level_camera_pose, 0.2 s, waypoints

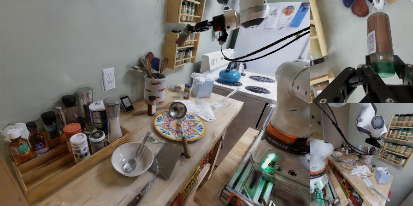R 191 11 897, -93 27 26, -32 -19 -93, 41. Camera 459, 2 46 89, 100 -5 0
R548503474407527526468481407041

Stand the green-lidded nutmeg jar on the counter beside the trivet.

R541510463408531522473490404001
